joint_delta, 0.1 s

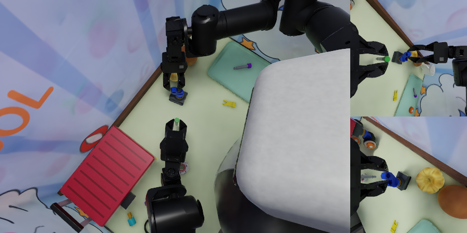R joints -41 -49 56 -107 -166 -9 -83, 361 -136 108, -20 29 -93, -79 -62 -3, 26. L joints 15 33 -33 -147 4 58 -19, 272 -28 136, 39 -69 -60, -87 -49 0, 18. Camera 200 85 871, 12 -17 -98, -82 -58 0

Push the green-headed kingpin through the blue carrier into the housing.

R483492526501488499517487 L500500500500500500500486
